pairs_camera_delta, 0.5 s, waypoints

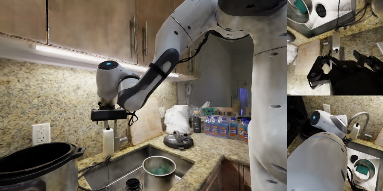R -200 145 626, -21 74 64, -94 2 -34, 85. Camera 541, -3 -100 1

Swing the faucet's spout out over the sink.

position x=-14 y=-4 z=+27 rotation rx=+1.5 ry=-0.7 rz=+0.4
